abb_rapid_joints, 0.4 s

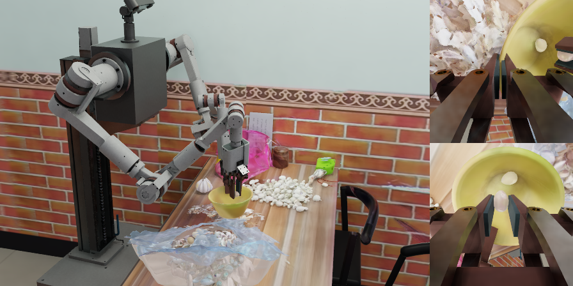R joints 142 -92 -94 -83 18 135 51, 478 -196 160, -5 19 -98, -57 -81 -12, 18. L joints -118 -112 156 -92 -14 101 -106, 429 -131 135, 18 -32 -93, 47 -80 37, 2. Camera 942 -1678 904, -32 88 -34, 94 34 0
T_ROB_R: MoveAbsJ [141.9,-91.8,-93.6,-82.8,18.2,135.5,51.0], vmax, fine, tool0;
T_ROB_R: g_MoveTo 17.9;
T_ROB_L: MoveAbsJ [-118.4,-112.1,155.6,-92.2,-13.8,101.4,-105.6], vmax, fine, tool0;
T_ROB_L: g_MoveTo 1.9;

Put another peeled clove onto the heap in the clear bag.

T_ROB_R: MoveAbsJ [141.7,-82.2,-94.3,-93.0,20.6,143.9,44.5], vmax, fine, tool0;
T_ROB_R: g_MoveTo 3.9;
T_ROB_L: MoveAbsJ [-118.7,-112.2,155.4,-92.4,-14.1,101.6,-105.3], vmax, fine, tool0;
T_ROB_L: g_MoveTo 0.0;
